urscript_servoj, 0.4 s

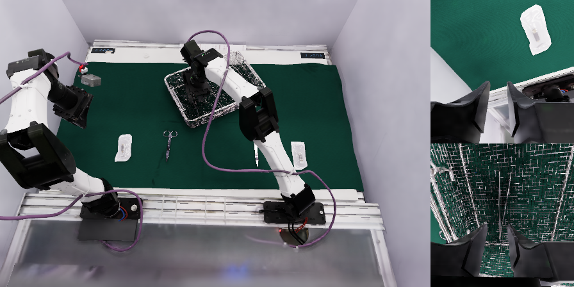R joints 38 146 139 -60 -4 16, 426 49 56, 26 29 -92, 40 -90 -17, 32. L joints 22 86 79 -75 8 45, 240 406 163, 17 -8 -98, -40 -92 0, 28. Camera -185 -47 869, 45 1 -89, 3 -100 0
servoj([0.6553, 2.5559, 2.4325, -1.0534, -0.0764, 0.2874]) # right
rq_move(161) # right
servoj([0.3912, 1.4961, 1.3716, -1.3141, 0.1387, 0.7871]) # left
rq_move(173) # left

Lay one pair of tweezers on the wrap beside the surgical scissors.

servoj([0.6531, 2.5806, 2.4025, -1.0067, -0.0605, 0.3483]) # right
rq_move(160) # right
